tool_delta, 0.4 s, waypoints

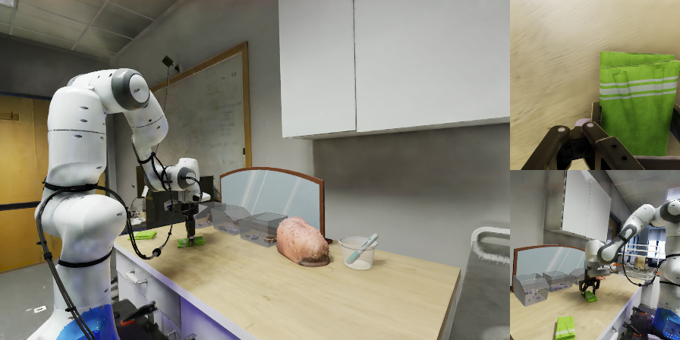R -282 333 1037, 0 100 -2, -35 2 94, 64. Camera 352, 0 4 100, 100 3 0

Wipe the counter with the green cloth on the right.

R503470500497499498490
